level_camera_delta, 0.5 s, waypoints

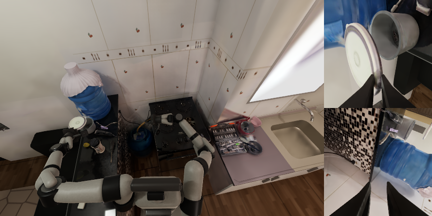R -136 883 590, -88 45 17, -48 -84 -26, 21. L -632 850 503, -19 56 81, 13 83 -55, 10. Camera 1159, -2 77 63, 100 3 0

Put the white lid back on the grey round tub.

R500500500500500500501 L502501528501503501490
